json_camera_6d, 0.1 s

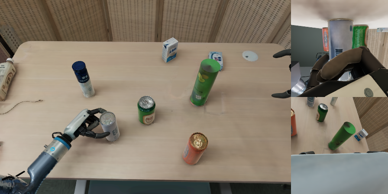R 372 -59 574, -71 2 70, 12 -98 15, 104, tips -23 66 135, -33 160 136, -38 86 86, -49 82 73, -63 83 57. L -130 100 695, 100 6 7, 1 -82 57, 52, tips -2 88 126, 11 137 143, 18 81 83, 34 79 73, 50 85 61. Camera 704, 0 -58 -81
{"right": {"position": [0.372, -0.059, 0.574], "rotation": [-0.690, -0.189, -0.699, 0.121, -0.982, 0.146], "gripper": 0.104, "thumb": [-0.023, 0.066, 0.135], "index": [-0.033, 0.160, 0.136], "middle": [-0.038, 0.086, 0.086], "ring": [-0.049, 0.082, 0.073], "little": [-0.063, 0.083, 0.057]}, "left": {"position": [-0.130, 0.100, 0.695], "rotation": [-0.091, 0.570, 0.816, 0.015, -0.819, 0.574], "gripper": 0.052, "thumb": [-0.002, 0.088, 0.126], "index": [0.011, 0.137, 0.143], "middle": [0.018, 0.081, 0.083], "ring": [0.034, 0.079, 0.073], "little": [0.050, 0.085, 0.061]}}

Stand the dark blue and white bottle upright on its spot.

{"right": {"position": [0.372, -0.059, 0.574], "rotation": [-0.690, -0.189, -0.699, 0.121, -0.982, 0.146], "gripper": 0.104, "thumb": [-0.023, 0.066, 0.135], "index": [-0.033, 0.160, 0.136], "middle": [-0.038, 0.086, 0.086], "ring": [-0.049, 0.082, 0.073], "little": [-0.063, 0.083, 0.057]}, "left": {"position": [-0.130, 0.103, 0.697], "rotation": [-0.104, 0.579, 0.808, 0.017, -0.812, 0.584], "gripper": 0.001, "thumb": [-0.002, 0.088, 0.126], "index": [0.011, 0.136, 0.143], "middle": [0.018, 0.081, 0.083], "ring": [0.034, 0.079, 0.073], "little": [0.050, 0.085, 0.061]}}
